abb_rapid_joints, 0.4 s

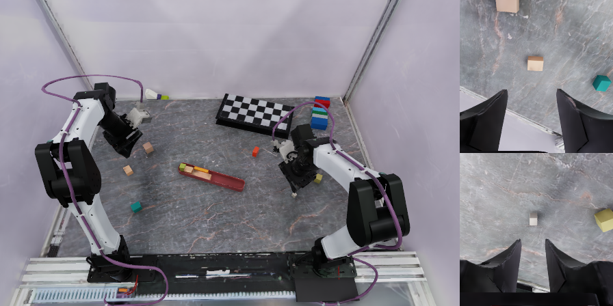R joints 11 84 54 -48 -3 -21, 249 -257 70, 19 10 -98, 53 -85 2, 31. L joints 6 110 96 -68 11 56, 376 341 129, 16 -19 -97, -77 -64 -1, 59. Camera -189 -17 906, 57 -1 -82, -2 -100 0
T_ROB_R: MoveAbsJ [11.4,84.1,53.7,-47.6,-3.2,-20.6], vmax, fine, tool0;
T_ROB_R: g_MoveTo 31.1;
T_ROB_L: MoveAbsJ [5.9,109.6,95.9,-67.8,11.1,55.6], vmax, fine, tool0;
T_ROB_L: g_MoveTo 59.1;

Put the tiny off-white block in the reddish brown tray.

T_ROB_R: MoveAbsJ [10.0,85.9,51.8,-45.1,-4.0,-22.0], vmax, fine, tool0;
T_ROB_R: g_MoveTo 31.9;
T_ROB_L: g_MoveTo 58.9;
